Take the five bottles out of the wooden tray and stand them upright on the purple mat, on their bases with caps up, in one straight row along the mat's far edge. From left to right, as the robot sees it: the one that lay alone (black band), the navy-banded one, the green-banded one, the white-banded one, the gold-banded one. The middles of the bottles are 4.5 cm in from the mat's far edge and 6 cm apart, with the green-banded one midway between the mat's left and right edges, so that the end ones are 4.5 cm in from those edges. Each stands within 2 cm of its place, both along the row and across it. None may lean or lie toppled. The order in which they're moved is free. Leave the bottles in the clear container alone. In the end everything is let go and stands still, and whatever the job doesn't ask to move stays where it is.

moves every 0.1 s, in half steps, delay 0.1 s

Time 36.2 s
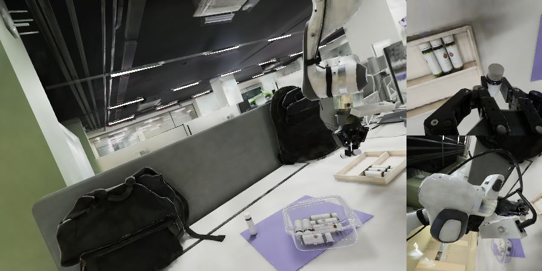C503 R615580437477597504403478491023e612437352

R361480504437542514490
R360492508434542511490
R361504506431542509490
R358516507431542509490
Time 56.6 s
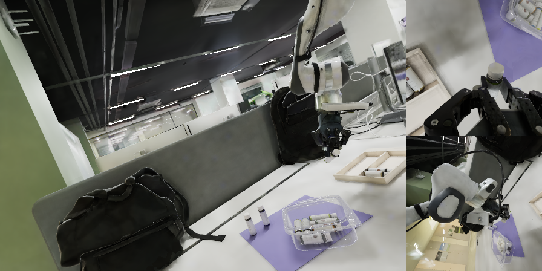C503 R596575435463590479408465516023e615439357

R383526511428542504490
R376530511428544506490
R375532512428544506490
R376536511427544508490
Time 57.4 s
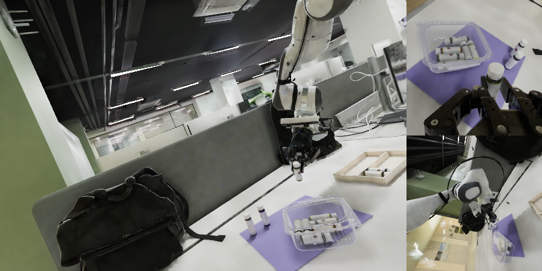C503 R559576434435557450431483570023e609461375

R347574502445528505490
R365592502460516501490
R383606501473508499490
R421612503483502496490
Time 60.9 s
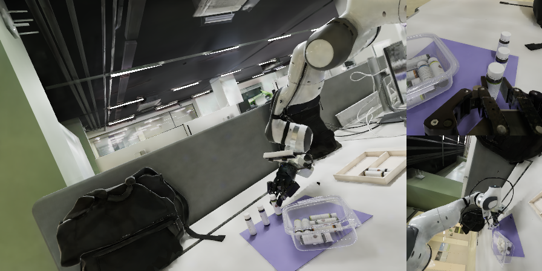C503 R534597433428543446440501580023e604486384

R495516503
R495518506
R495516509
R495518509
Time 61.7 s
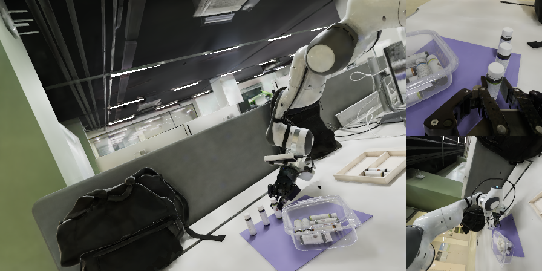C503 R534600433428542445440501580023e604489384

R498528509
R500500500500500500490
hold
hold
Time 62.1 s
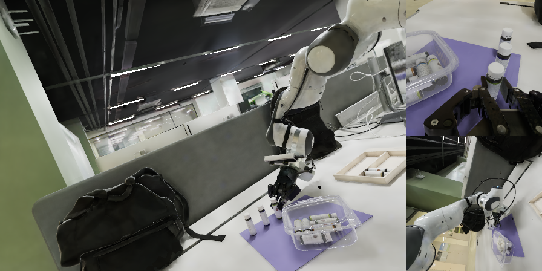C503 R534600433427542445440501580023e604489385

hold
R500500500500500500517
R500498500500500500517
R500496500500500500517
R502496501500500500510
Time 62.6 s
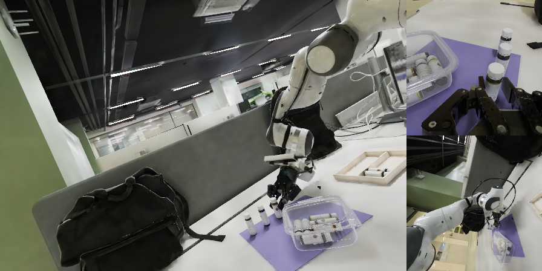C503 R533600432427541445440501580038e604489385

R512484507
R523472516
R546446526
R566422536
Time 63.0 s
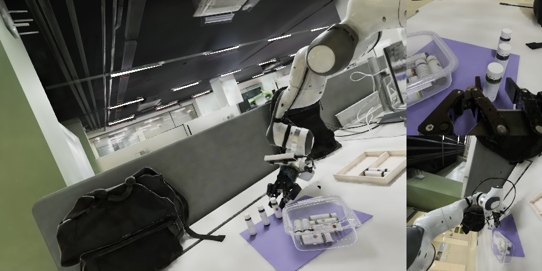C503 R534599433427541446440501580040e605489385

R601410530509492495500
R630406523520484491500
R638422504538472487500
R637438487551464487500
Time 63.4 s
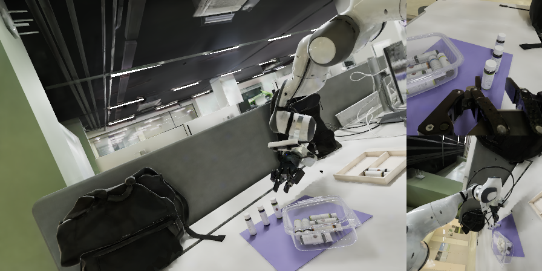C503 R550587441430547446437496577040e609480384

R627456474558458485500
R619474470565456483500
R615486469569454481500
R613490468572454481500
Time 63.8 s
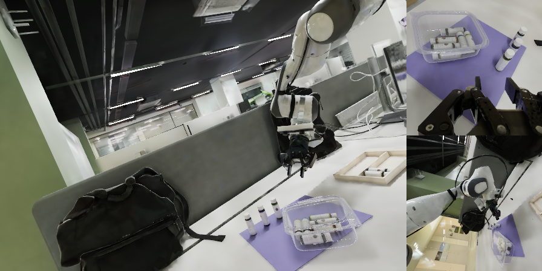C503 R567583441445567450422480560040e610466378

R616492468572454481500
R619492470571454482500
R622492470571452482500
R622492473571452482500
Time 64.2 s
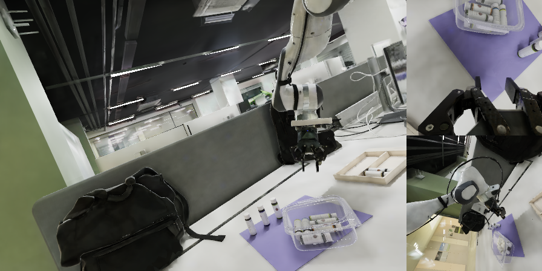C503 R583584440461586466410472533040e609452369

R623492475571452482500e535406415
R620492476569452484500e541416423
R618494477569450484500
R616494480568450483500
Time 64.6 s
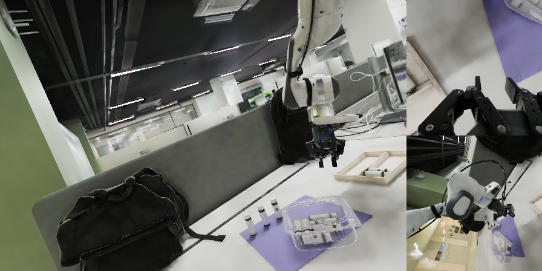C503 R598586440472595487404473507040e611444361

R609498485569450484500
R600498491564454487500
R583494492551464487500
R580496500543468488500
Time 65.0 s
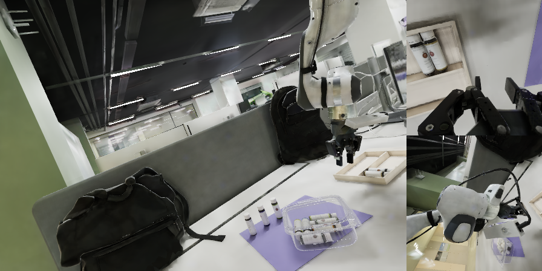C503 R613589438479597515404483477040e617439358

R573500505536472488500
R571504508534474489500
R574510511534476486500
R586530518531478487500
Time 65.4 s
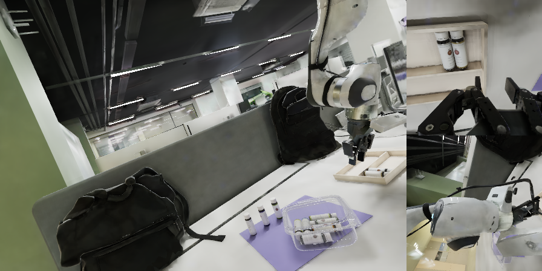C503 R622590437479593529407490464040e622439360

R598550525527480486500
R593564528517484488500
R580570531511488493500
R552544524507492495500
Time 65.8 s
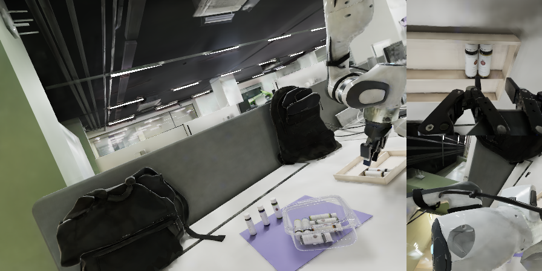C503 R633596437480591536409497459040e625442364

R530516514505494494500
R514496511504494495500
R507488513505494497500
R507486513505496497500
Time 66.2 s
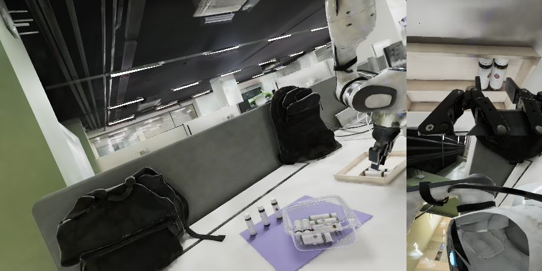C503 R637600438481591536409498458040e626445368

R507488513505496497500
R506488512505496497500
R506488512505496497500
R507488511505496497500
R505490507
R503492503
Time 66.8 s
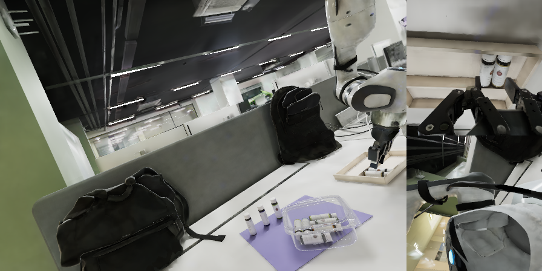C503 R638599439481591538410500456040e626445368

R500496500
hold
R498500496
R498500496
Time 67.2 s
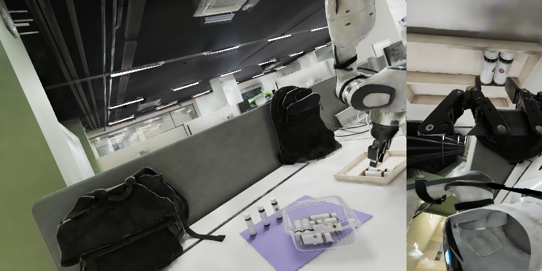C503 R638599440482591538410501456040e626445368

R501500496
R501500496
R501500496
R498500496
R498500496
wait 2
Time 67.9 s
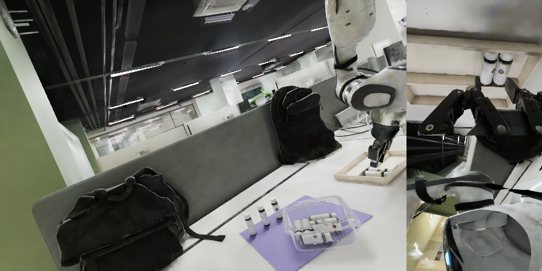C503 R638599439482591538410500456040e626445368

hold
hold
R497508500499502502460
R494518501499506502460
R496526499500506500463
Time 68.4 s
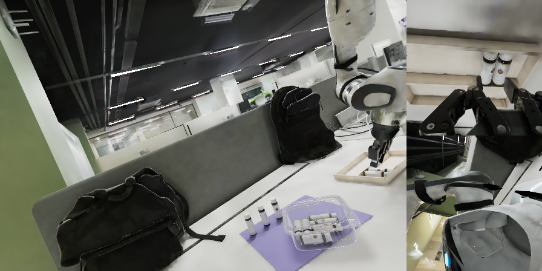C503 R638599439481591538410500456032e626445368

R497532500498504499472
R501538498498500499481
R506540502498500499489
R509540502
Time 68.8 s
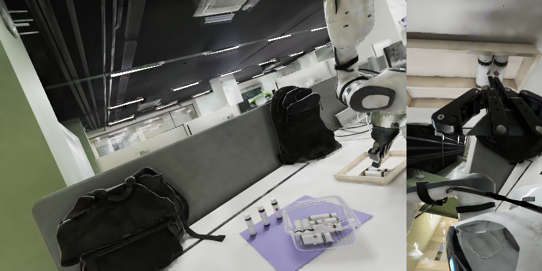C503 R636601438481590539409499458000e625446368

R512540504
R515538507
R519536508
R528532513
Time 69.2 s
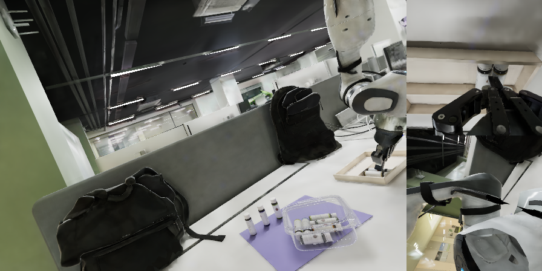C503 R637603437481590539409499458000e625447369

R536532516
R545532521
R551532523
R551532523495498496500
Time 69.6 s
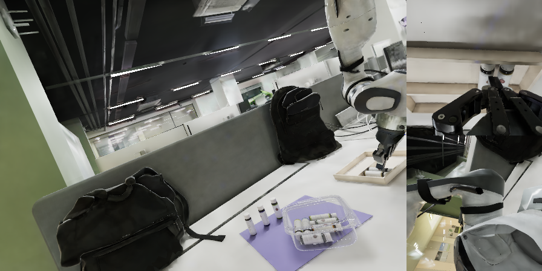C503 R641603438481590540409500458000e625447370

R549530522
R536518519
R523504516
R504492511
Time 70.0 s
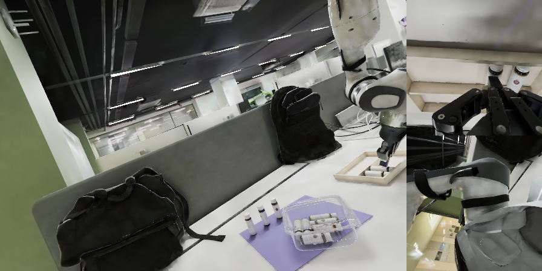C503 R646603440482590539410500457000e627448371

R489480507
R489482507
R492486501
R498494496
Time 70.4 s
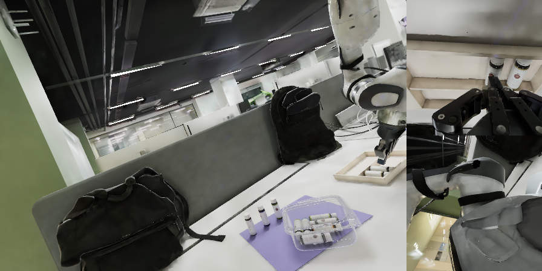C503 R644600442480590540410499457000e627447370

R502500494495502496500
R503504493495502496500
R505504494495502496500
R504504495495502496500
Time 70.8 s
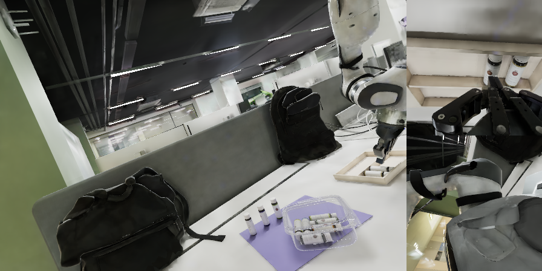C503 R644600441481590539410499457000e627446369

R504502498
hold
hold
R502500504
